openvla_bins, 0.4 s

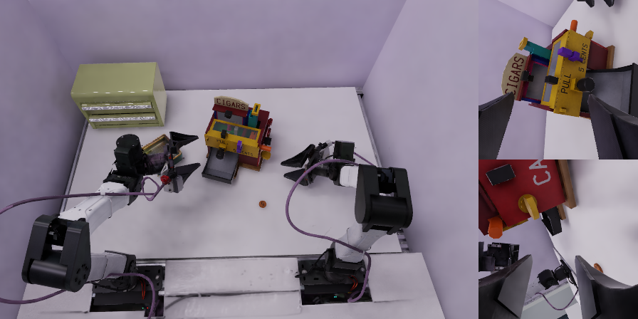R 161 30 1006, -80 -17 58, 28 76 59, 50. L -128 -21 877, 97 -14 21, 2 88 48, 86. Camera 958, 1 -51 -86

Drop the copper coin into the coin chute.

125 139 120 109 152 117 147 128 128 128 128 128 128 255
